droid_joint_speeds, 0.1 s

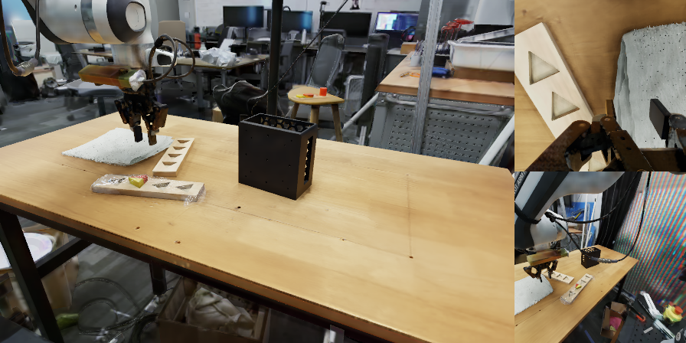R joints 16 27 2 -108 -1 135 17, 605 200 48, 0 0 -100, -3 100 0, 39. Camera 54 -367 323, 81 39 -43, 44 -90 2

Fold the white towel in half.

[-0.01, 0.00, 0.01, 0.00, 0.00, 0.00, 0.00, 0.55]
